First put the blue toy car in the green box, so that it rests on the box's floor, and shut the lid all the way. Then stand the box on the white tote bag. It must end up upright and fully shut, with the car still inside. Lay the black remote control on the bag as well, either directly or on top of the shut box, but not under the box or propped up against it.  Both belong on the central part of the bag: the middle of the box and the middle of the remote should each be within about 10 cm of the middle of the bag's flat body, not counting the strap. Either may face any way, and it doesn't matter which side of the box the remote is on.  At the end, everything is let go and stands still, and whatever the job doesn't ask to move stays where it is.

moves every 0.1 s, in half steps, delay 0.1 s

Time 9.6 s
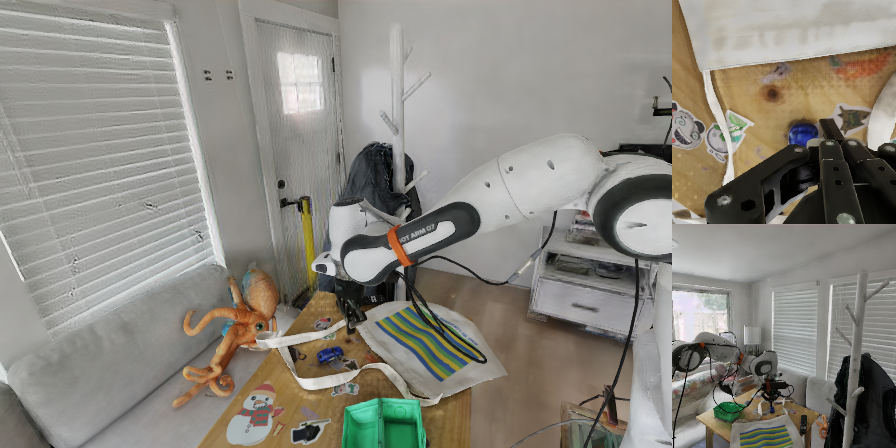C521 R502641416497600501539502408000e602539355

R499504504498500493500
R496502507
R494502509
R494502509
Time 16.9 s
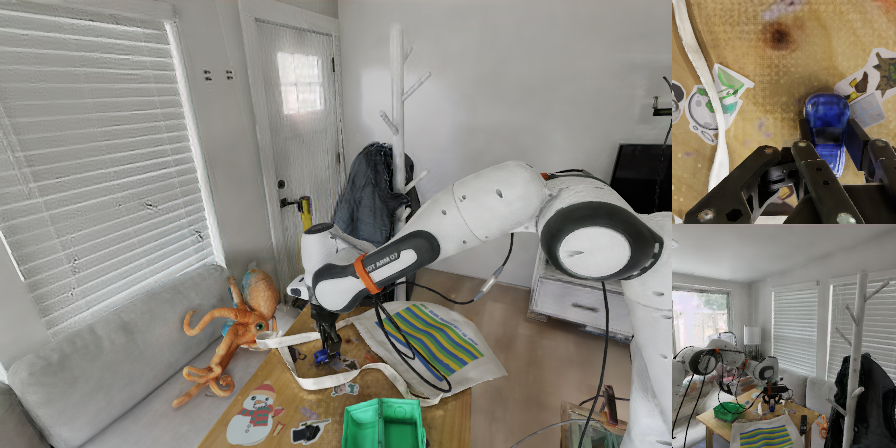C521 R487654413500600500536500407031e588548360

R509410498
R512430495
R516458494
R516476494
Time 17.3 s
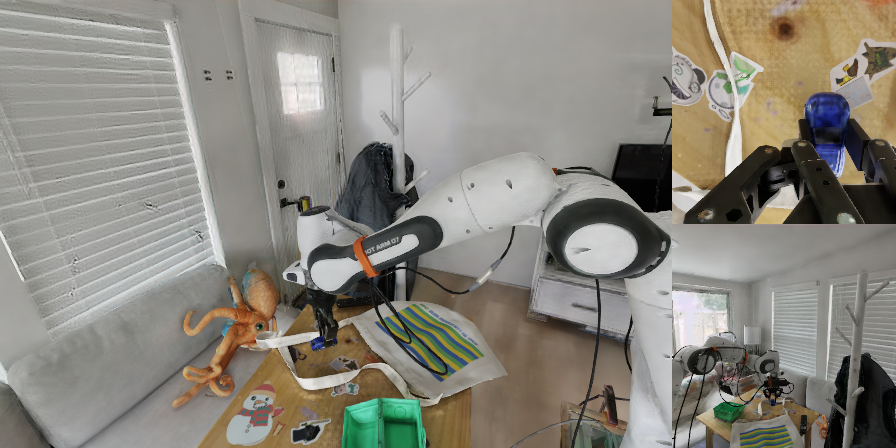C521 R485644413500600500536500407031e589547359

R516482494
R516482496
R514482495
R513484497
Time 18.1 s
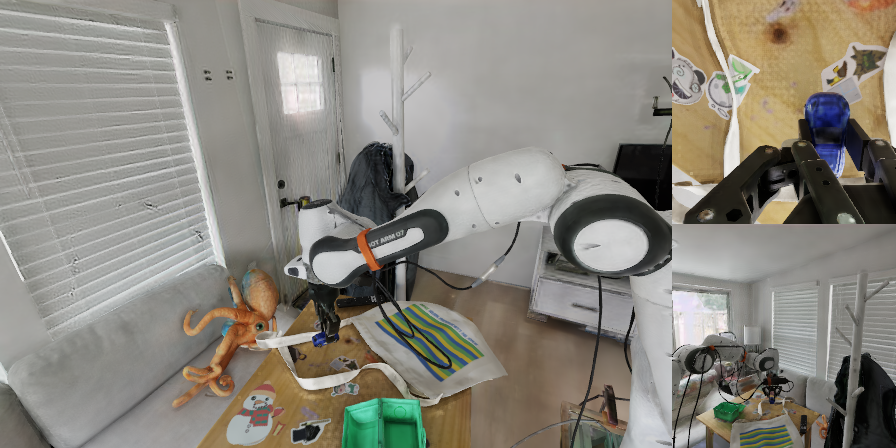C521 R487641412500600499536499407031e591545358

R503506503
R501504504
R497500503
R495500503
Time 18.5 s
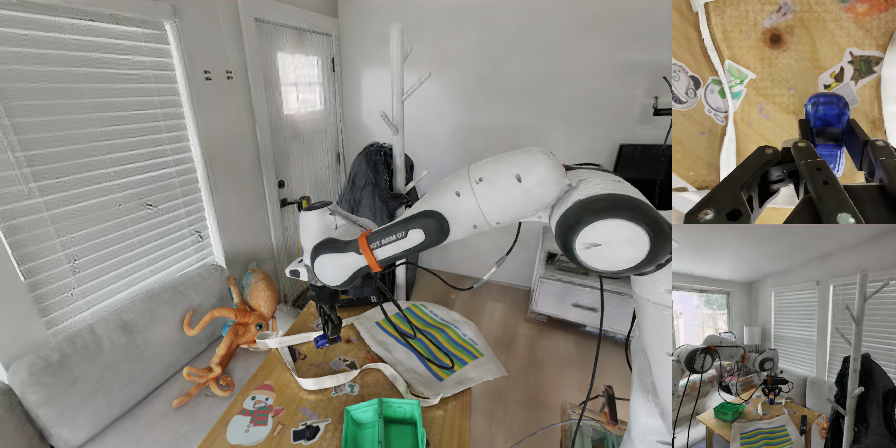C521 R488642412501600499536499407031e591545358

R495498503
R495500503
R495500503
R495500503
hold
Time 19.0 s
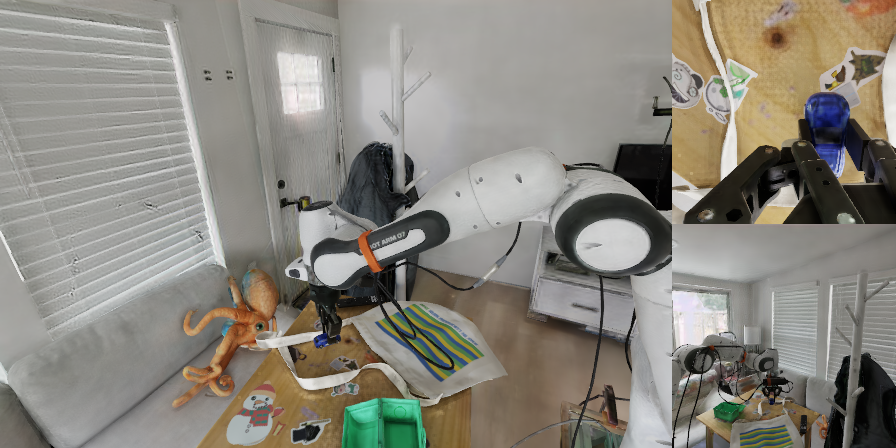C521 R488642412500600500537500407031e591545358

hold
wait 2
R512486478500488500490
R524472454500476500490
R531466444500474500490
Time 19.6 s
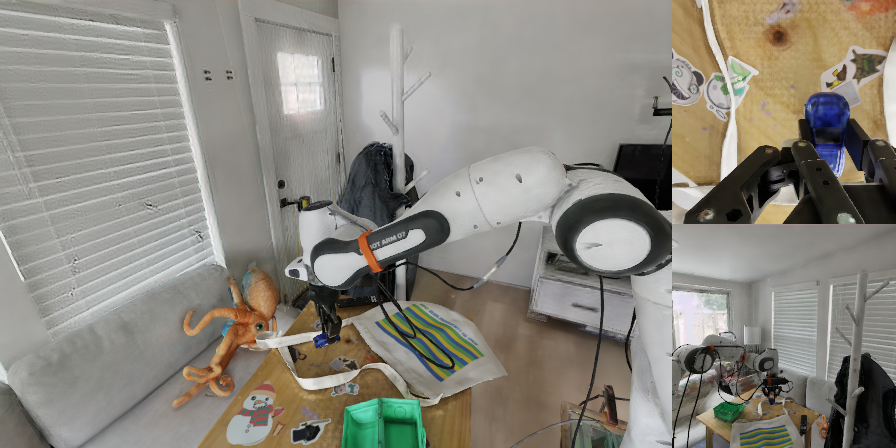C521 R488641412500600500539500408031e592545358

R545460429500468500490
R554462419500464500490
R557468422500466498490
R560478416500462498490
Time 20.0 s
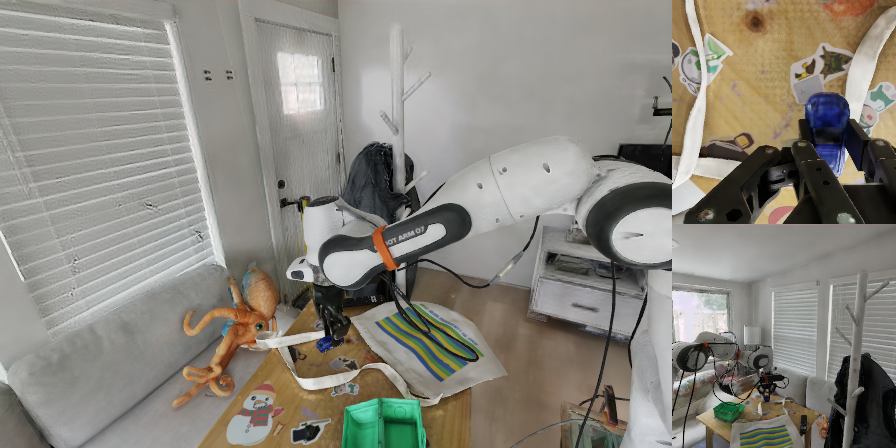C521 R491636403499600500554500416031e598541354

R561486412500460498490
R555494419500464498490
R556496417500462500490
R554498417500460500490
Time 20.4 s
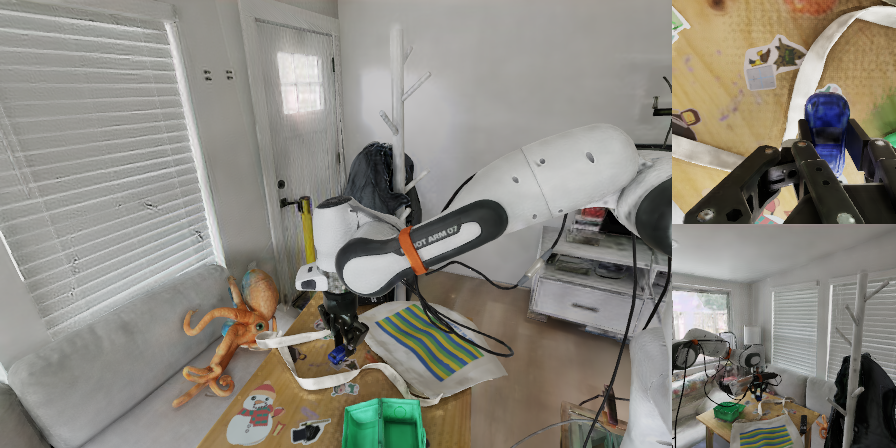C521 R498634391501600500569500427031e606537349

R550498426500464502490
R551498422500462502490
R554498419500460502490
R548498425500464502490
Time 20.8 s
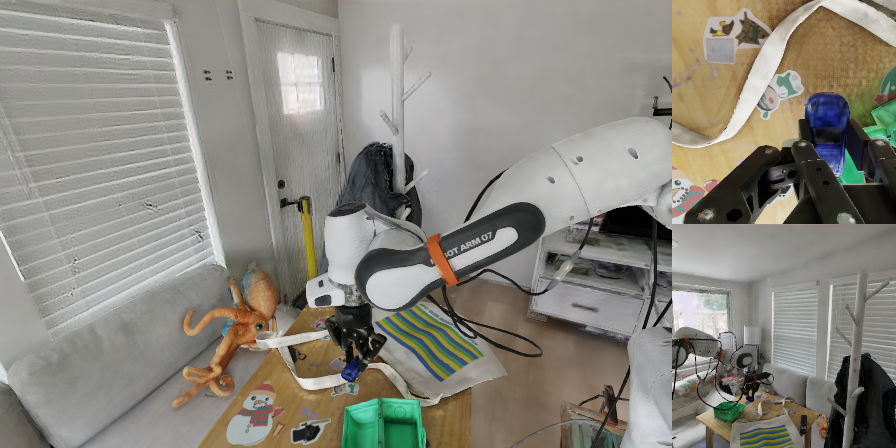C521 R504634380501600500582499442031e614534345

R549496420500464502490
R550496416499462504490
R546496425497464503490
R546496425497466503490
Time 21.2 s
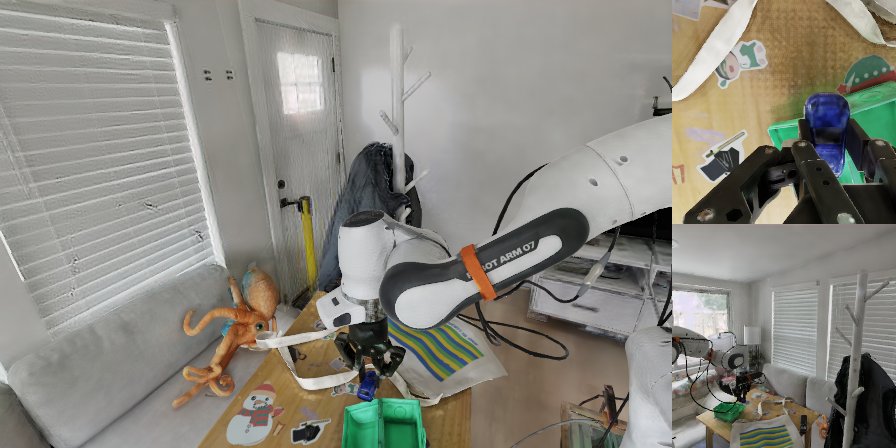C521 R511634369502600501591499459031e622533341

R542496430497468503490
R537496433495472503490
R532496440495476503490
R522494454495484503490
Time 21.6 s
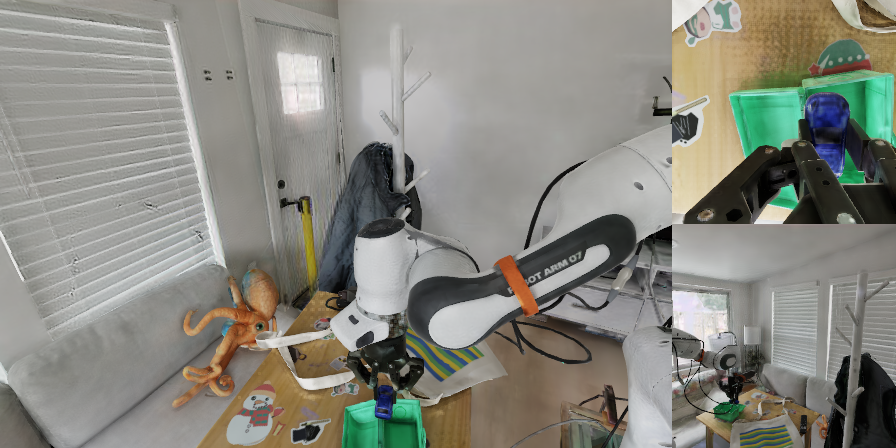C521 R516634360502600503597499475031e628533338

R516494461493486502490
R513496464493488504490
R513496466493490502490
R511496464493492502490
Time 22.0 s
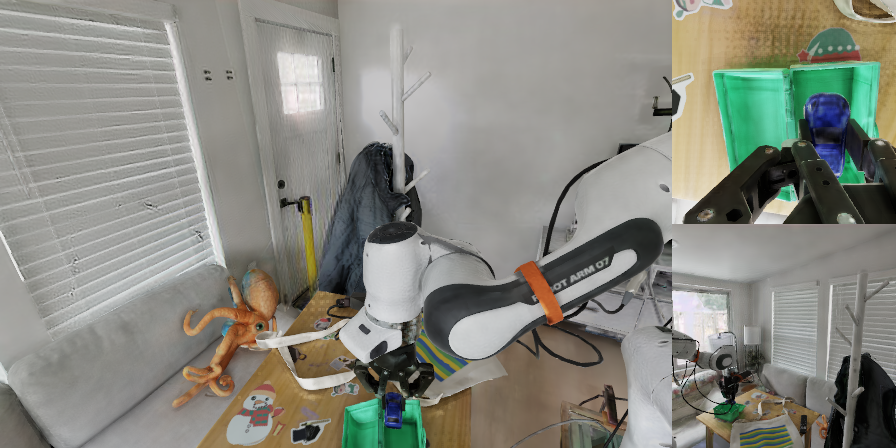C521 R519634357501600503599499483031e632533337

R509496463493492502490
R509496463493492502490
R509496465491492502490
R508494469491494504490
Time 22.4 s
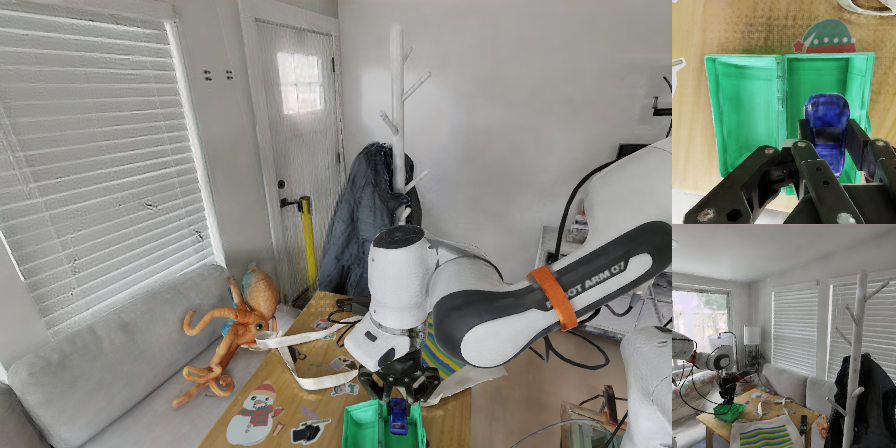C521 R521634354501600504599499488031e634533336

R504494474491496504490
R503494478491500504490
R501494480491500504490
R499496481491502502490
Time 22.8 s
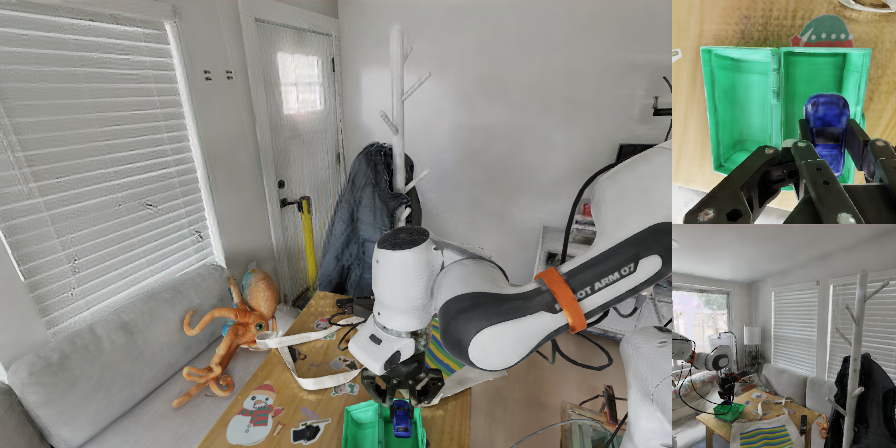C521 R522634353501600504600499490031e635533336

R499496481491502502490
R498496485493502502490
R499496489
R501498496
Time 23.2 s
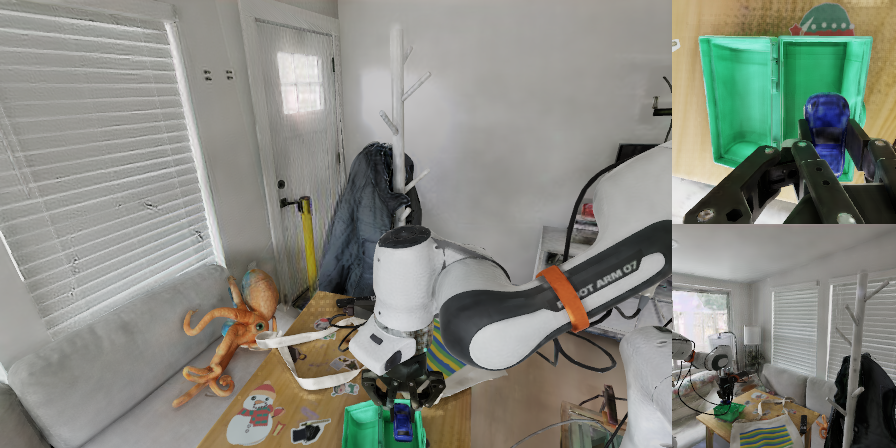C521 R521633351500600501599500490031e636533336

hold
hold
hold
hold
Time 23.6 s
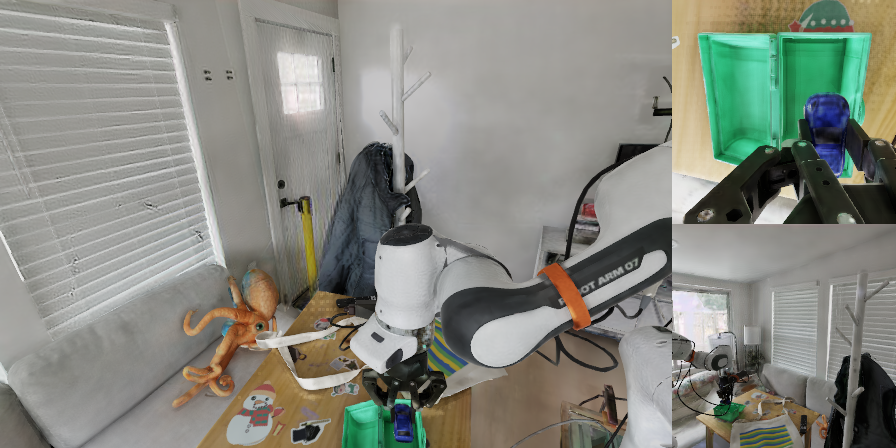C521 R522633350500600500599500489031e636533336

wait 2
R500520500
R502540500500502500490
R502554500
R500562500
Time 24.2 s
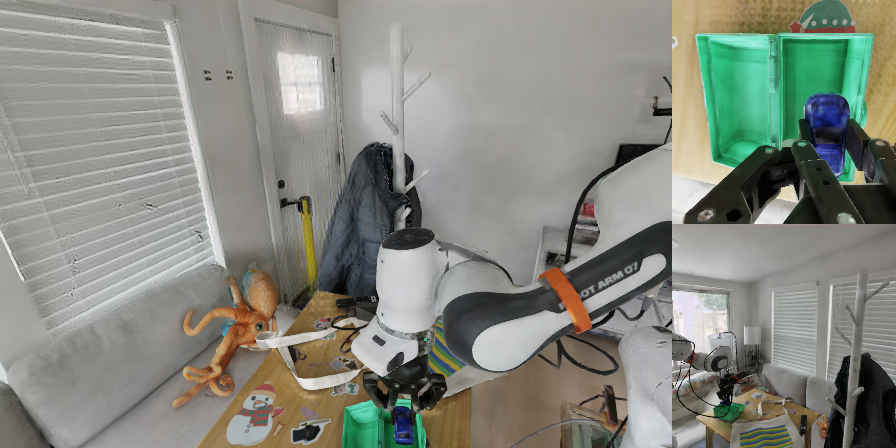C521 R522635350499600500599501489031e636533336

R498548500
R494544500
R492540500
R492538500
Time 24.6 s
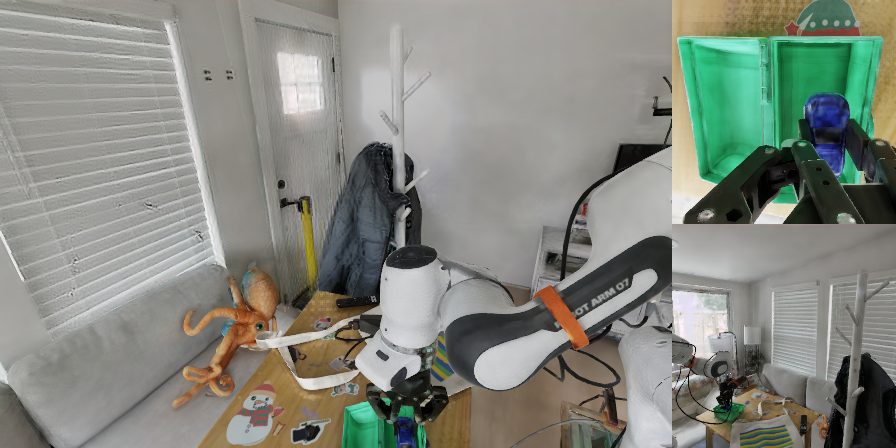C521 R523642350499600500599501489031e635533336

R492536498
R492532498
R492528498
R492528498
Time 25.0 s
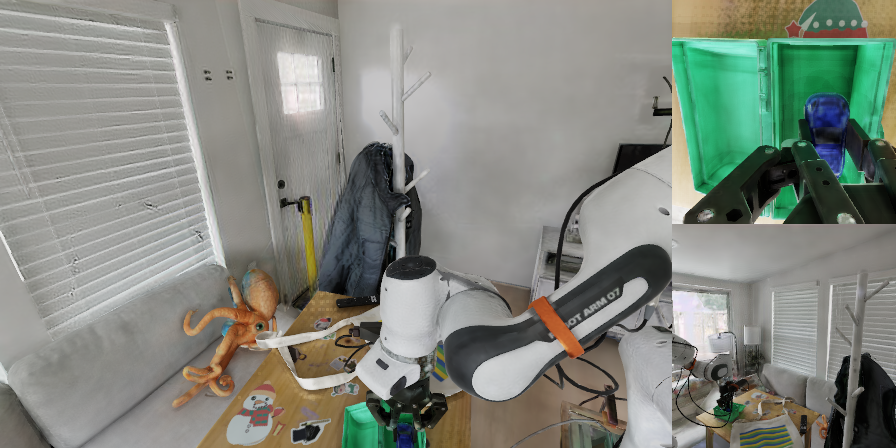C521 R523646350499600500599501489031e633533337

R492528498
R494526499
R494520499
R494514499
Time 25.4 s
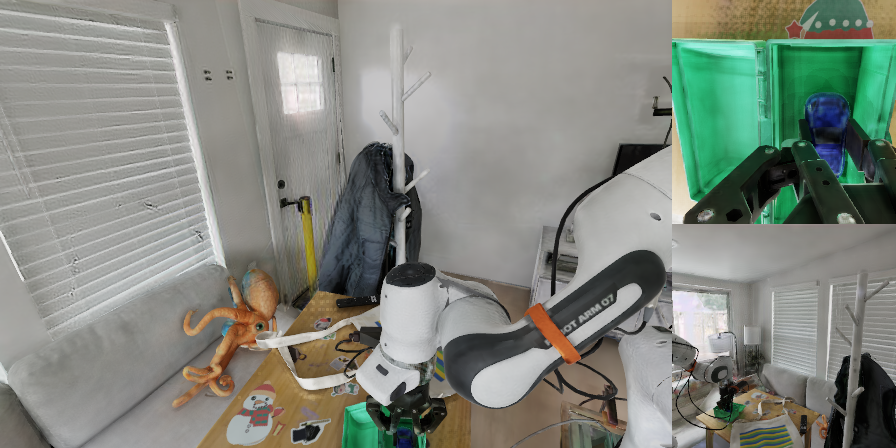C521 R523649350499600500599501489031e631533337

R492510498500502498514
R492508498500502498508
R492508498500502498508
R494506499
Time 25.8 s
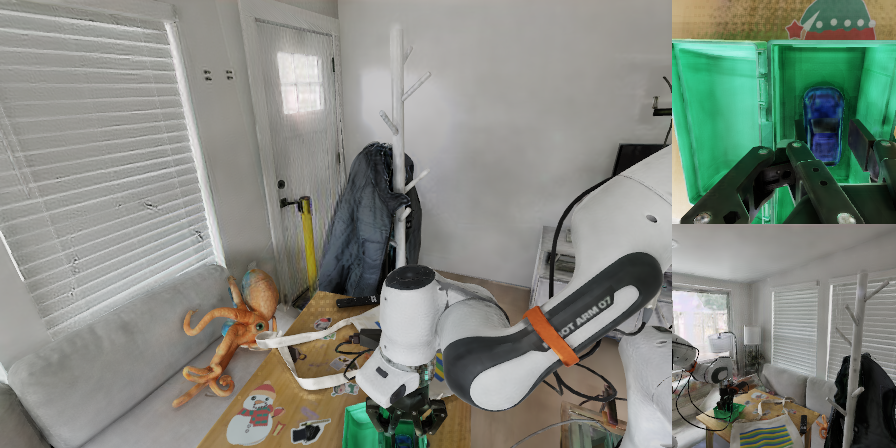C521 R522650350499600500599501489038e630533337

R494502499
R494498500
R494496500
R498496501
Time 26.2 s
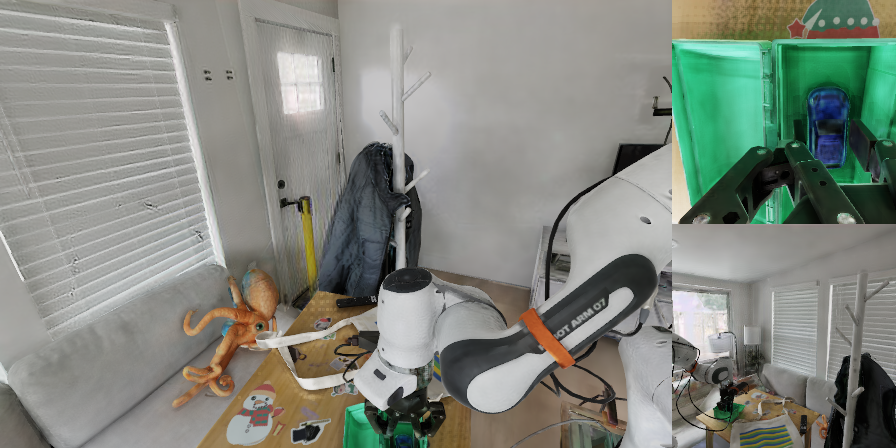C521 R522651350500600500599500489039e629533338

R500498500
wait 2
R503500503
R503500503
R503500503
R503500503
R503500503
R503500503
R503500503
R503498505
R501498504
R501498504
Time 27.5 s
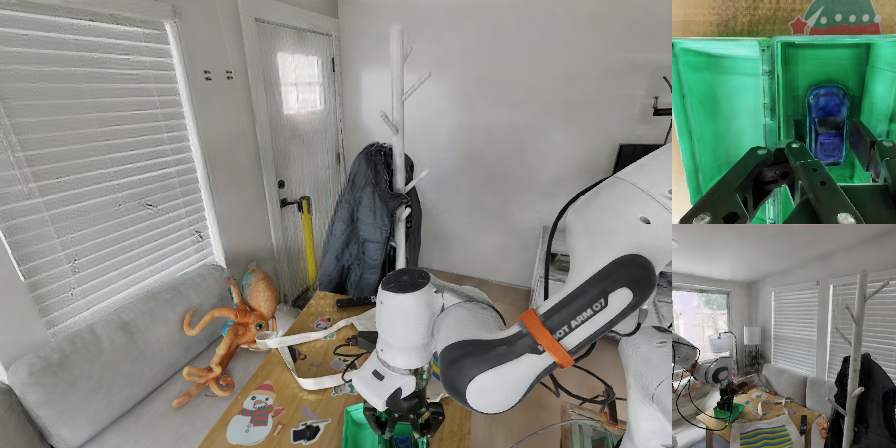C521 R522651350500600500599500488039e629533338

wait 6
R500492500
R500484500
R500484500500500500515
R500486500500500500515
R502492500500500500512
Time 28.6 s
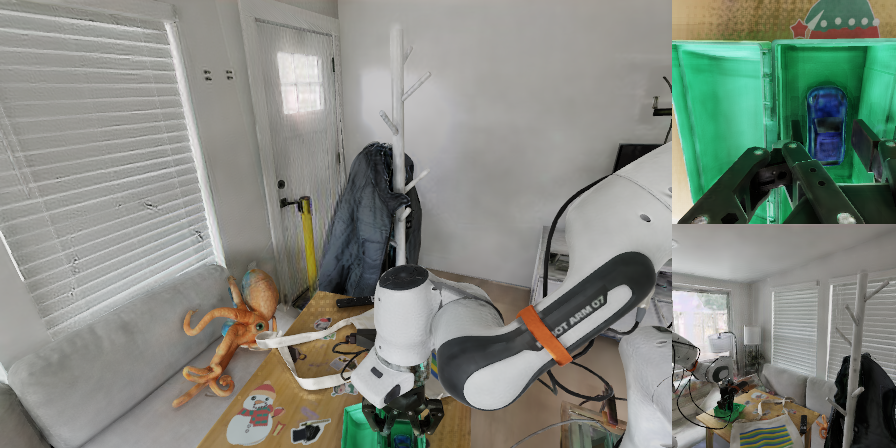C521 R521650350500600500599500488042e629533338

R502492500500500500511
R502494500500500502511
R500492500500500502511
R500494500500500502511
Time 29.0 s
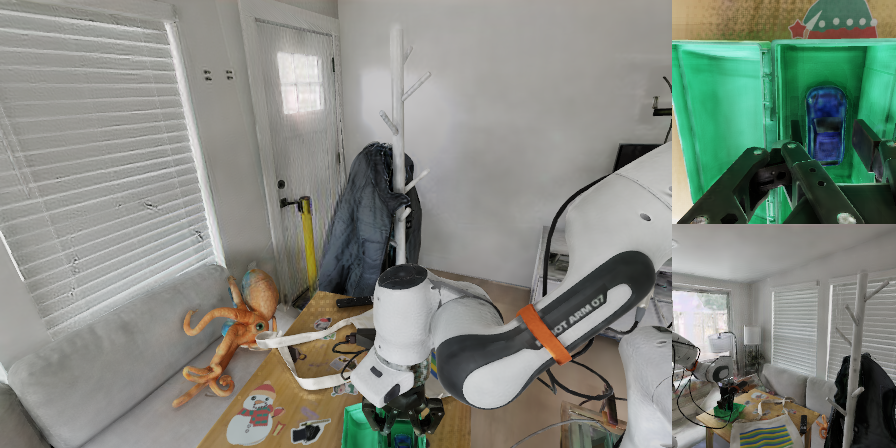C521 R522649350501600500599499488043e629533338

R500494500500500502511
R500496500500500502511
R502498499500512500511
R502500499500522500511
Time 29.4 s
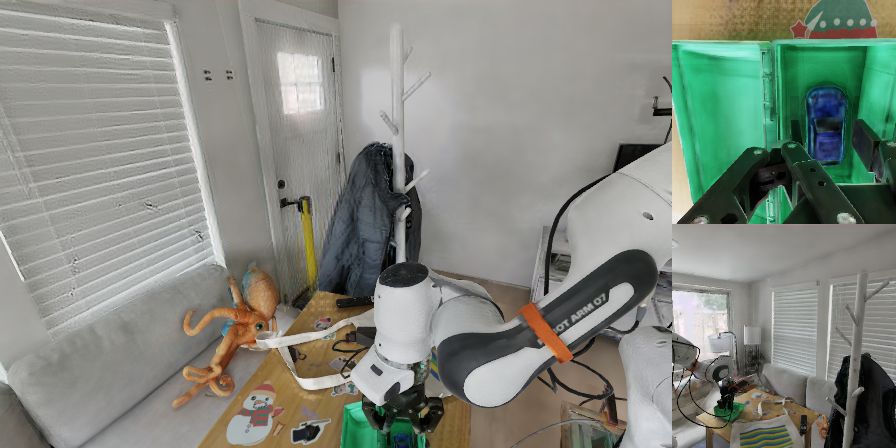C521 R521649351500600500599500488043e629533337

R502502499500536500511
R502502499500544500511
R503502497500548500511
R503502495500550500511
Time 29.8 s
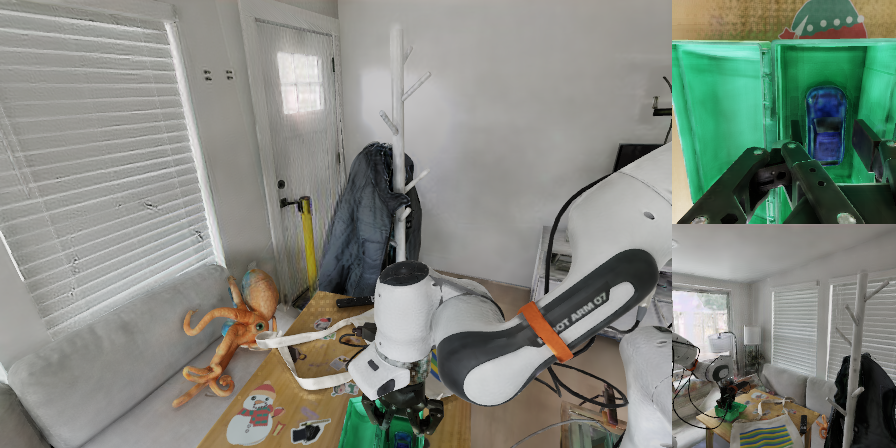C521 R521648351500600500596500472043e630533337

R503502495500552500511
R503502495498554500511
R503504495498554500511
R502504492498554500511
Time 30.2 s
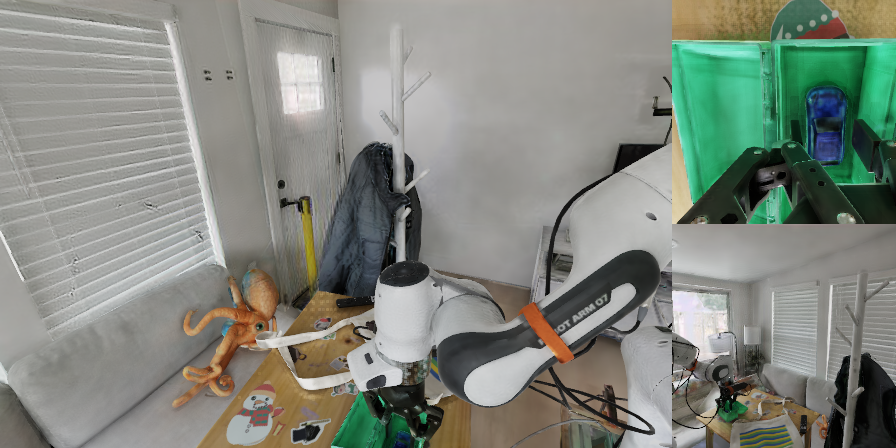C521 R521648351500600501586500448043e630533337

R502504492498554500511
R502504490498554501511
R502502490498552501511
R502502490496550501511
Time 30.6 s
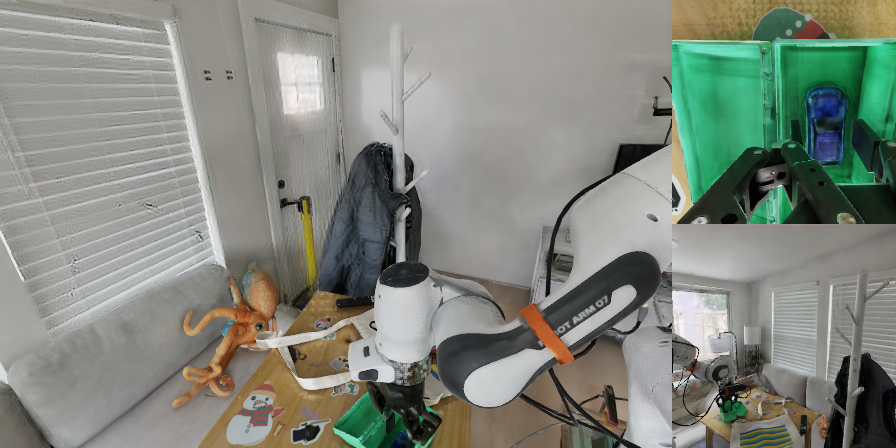C521 R521648352500600502569501428043e630533336

R503502488496544501511
R503504488496536501511
R503504488496524501511
R503504486496514501511
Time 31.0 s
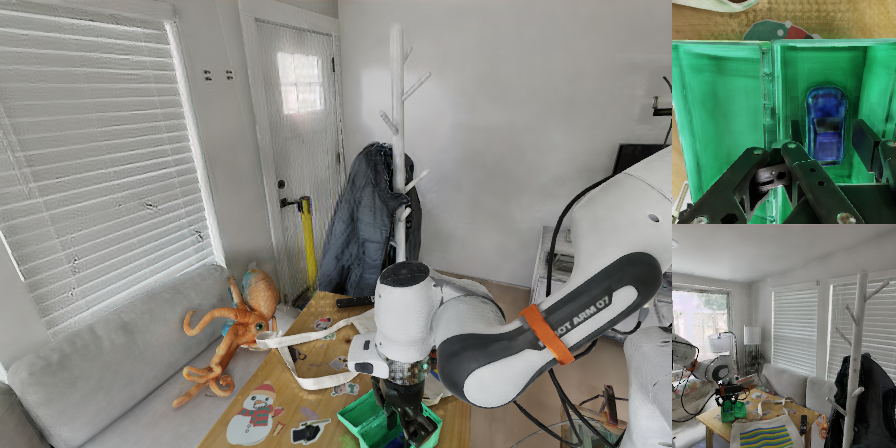C521 R521648352500600502553502416043e630533336

R503504486496508501489
R503504486496506501489
R502504490496504499489
R503504495498502500491
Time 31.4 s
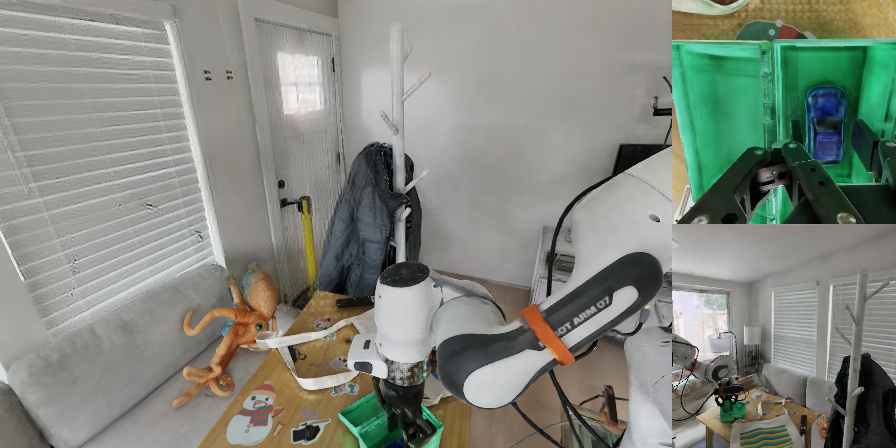C521 R521648351500600501550501413037e630533335

R505504497
R504504499
R500500500
R500500500
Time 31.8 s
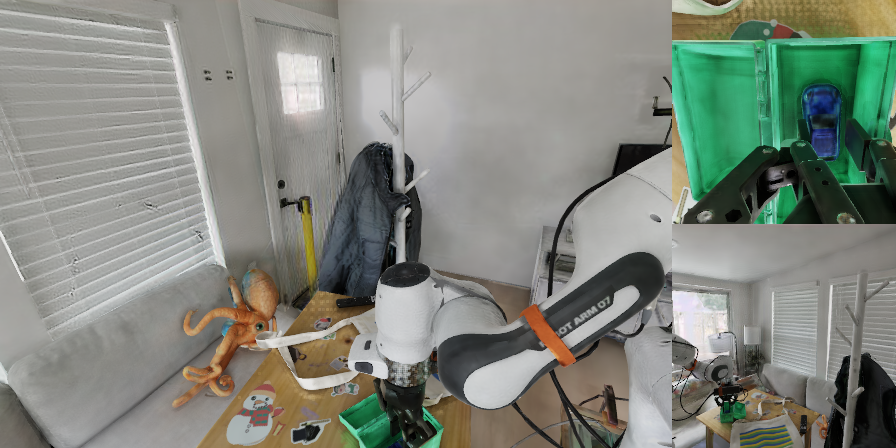C521 R521648350500600500549500413032e630533335

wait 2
R500470500
R500442500
R497436503500504498500
R494438509503510497500
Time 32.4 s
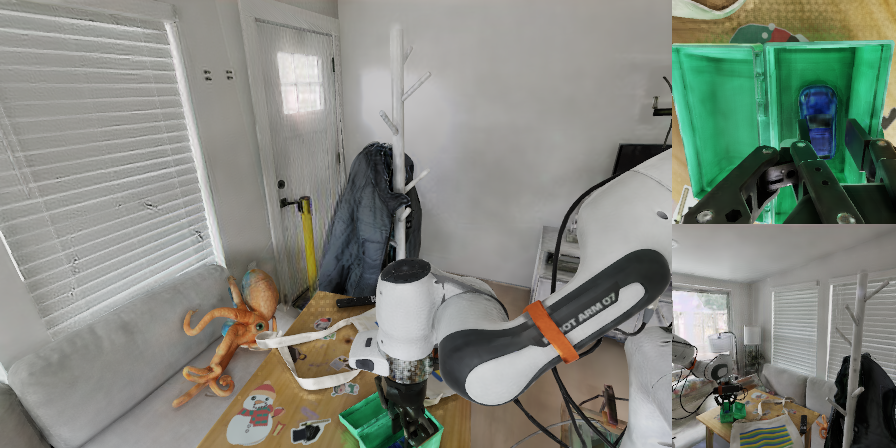C521 R522645350501600500549500413032e631533335

R494456517504520491500
R494472525508530484500
R492480533510538478500
R487484542511542474500
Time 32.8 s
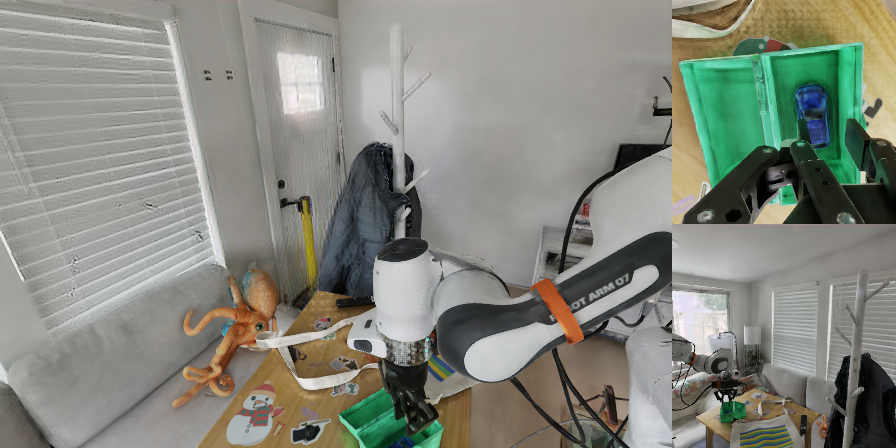C521 R524638351505600501539499408032e633533334

R482488547512542470500
R479490550510544468500
R477492552508544467500
R475492551506544467500
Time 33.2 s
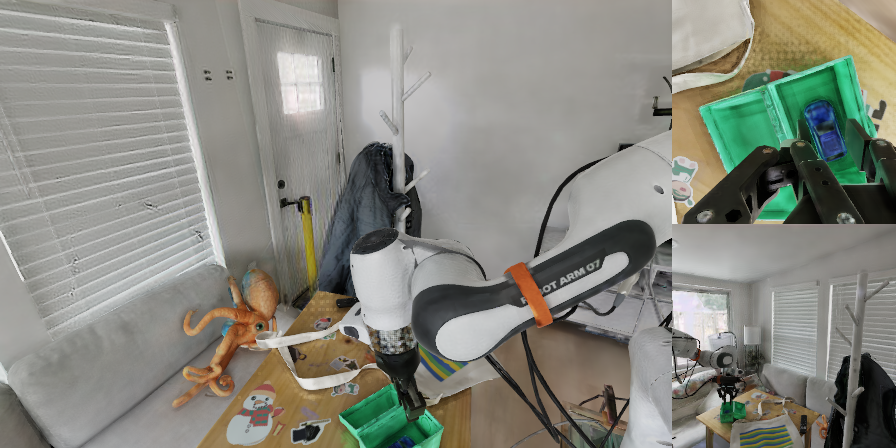C521 R525634355518598501517498401032e627533336

R475496551506544468500
R475498551504546468500
R477502552502546468500
R476504554502546468500
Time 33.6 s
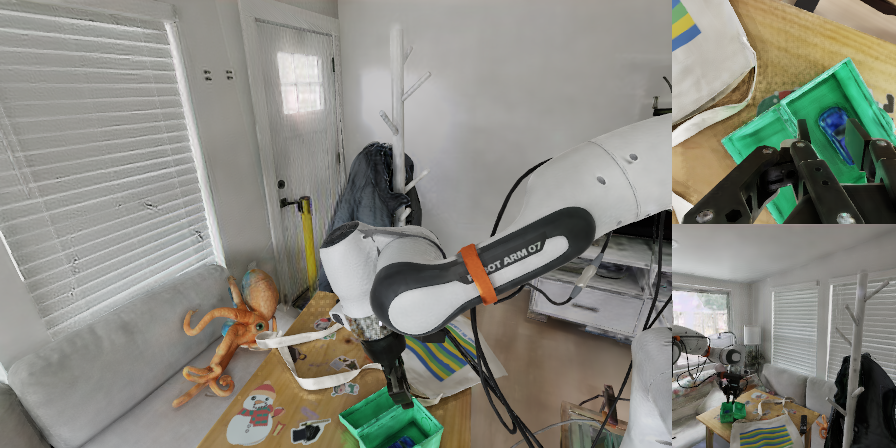C521 R525632360532595496493498400032e617534340

R476510554498546467500
R477514552496546468500
R476518547492548467500
R475520543489548468500
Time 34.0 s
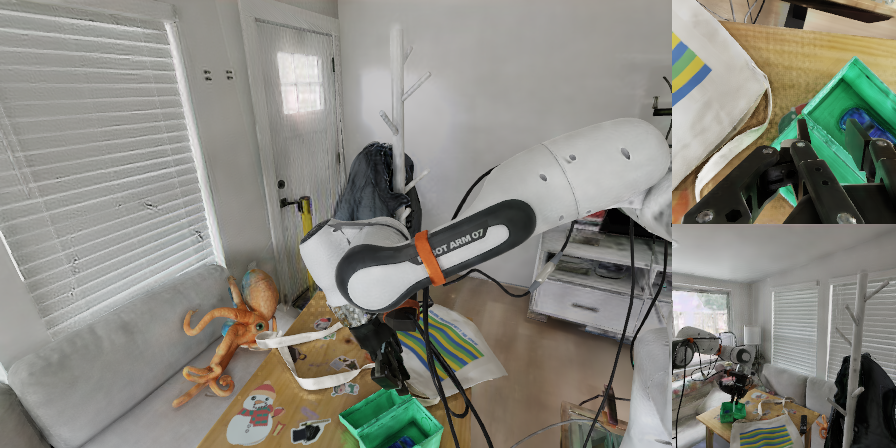C521 R526632366543589486471500404032e607536347

R475520541487548470500
R475520541486548472500
R475520541485550471500
R477520542484550473500
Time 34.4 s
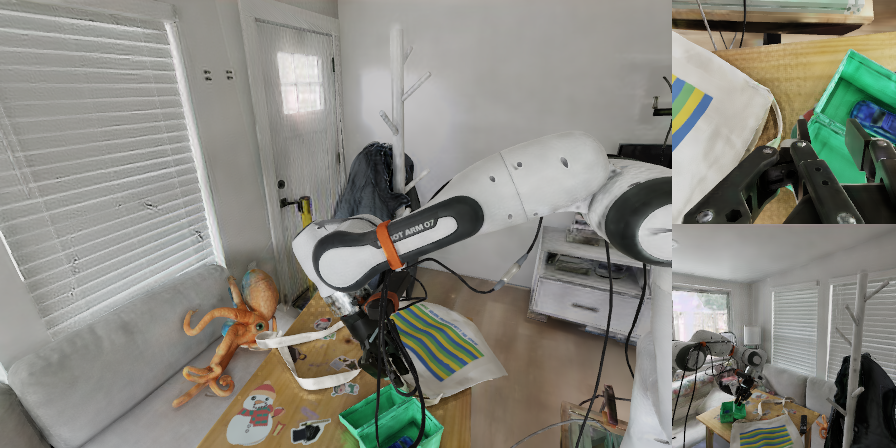C521 R526633371550581469449499414032e598541354

R477522544484548473500
R479522542484548475500
R479520534488534481500
R480520530488530481500
